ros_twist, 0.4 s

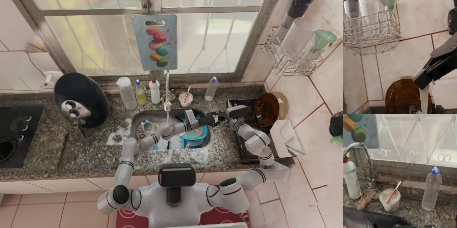R 425 -283 287, 80 19 -57, 24 -97 2, 2. L 425 -285 234, 25 -97 2, -96 -25 -15, 39. Camera -108 20 1150, 53 -3 -85, -5 -100 0

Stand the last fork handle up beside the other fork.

right_twist: {linear: {x: -0.043, y: -0.068, z: 0.010}, angular: {x: -0.01, y: -0.09, z: -0.01}}
right_gripper: {position: 0.000}
left_twist: {linear: {x: -0.026, y: 0.085, z: -0.003}, angular: {x: -0.02, y: 0.03, z: -0.02}}
left_gripper: {position: 0.040}
